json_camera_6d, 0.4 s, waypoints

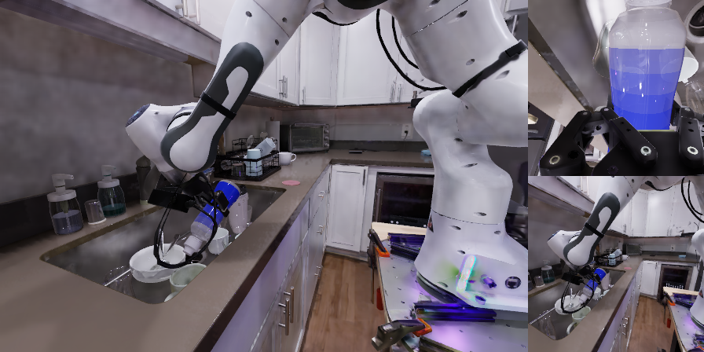R -139 108 678, 36 69 63, -83 -6 55, 63. Camera 293, -1 -97 -23
{"arm": {"position": [-0.139, 0.108, 0.678], "rotation": [-0.417, 0.724, -0.550, -0.834, -0.064, 0.548], "gripper": 0.063}}

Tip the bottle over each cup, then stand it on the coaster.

{"arm": {"position": [-0.141, 0.106, 0.679], "rotation": [-0.417, 0.724, -0.549, -0.834, -0.064, 0.548], "gripper": 0.024}}
